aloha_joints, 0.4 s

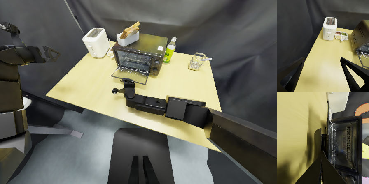R joints -34 6 81 -84 36 -6 65, 555 92 49, 94 16 -30, 32 -9 94, 0. L joints 15 -46 16 94 48 -9 -59, 598 493 247, 87 -2 -50, -2 -100 0, 99. Torso joints 80. Base. Camera 218 22 500, 50 0 -87, 0 -100 0
[0.254, -0.799, 0.284, 1.642, 0.839, -0.161, -1.035, 0.99, -0.594, 0.112, 1.416, -1.464, 0.626, -0.097, 1.139, 0.00, 0.080, 0.000, 0.000, 0.000]

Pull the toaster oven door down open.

[0.254, -0.799, 0.284, 1.642, 0.839, -0.161, -1.035, 1.00, -0.584, 0.104, 1.408, -1.460, 0.630, -0.092, 1.137, 0.00, 0.080, 0.000, 0.000, 0.000]
